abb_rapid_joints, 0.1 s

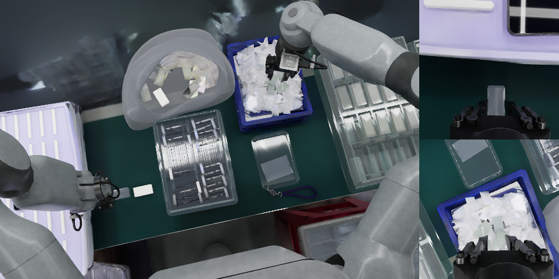R joints 50 51 -114 79 5 35 -52, 518 -283 160, -5 1 -100, 38 92 -1, 34. L joints 133 70 -29 -111 110 -7 3, 299 281 21, 0 1 -100, 100 0 0, 31. Camera 171 -5 1231, 19 -4 -98, -21 -98 0
T_ROB_R: MoveAbsJ [49.6,50.8,-113.7,79.3,4.7,34.9,-51.8], vmax, fine, tool0;
T_ROB_R: g_MoveTo 33.6;
T_ROB_L: MoveAbsJ [133.4,69.8,-28.9,-110.7,110.5,-6.9,2.8], vmax, fine, tool0;
T_ROB_L: g_MoveTo 30.7;

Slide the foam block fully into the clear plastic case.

T_ROB_R: MoveAbsJ [52.1,53.7,-112.2,84.1,17.3,26.3,-58.3], vmax, fine, tool0;
T_ROB_R: g_MoveTo 34.5;
T_ROB_L: g_MoveTo 19.0;
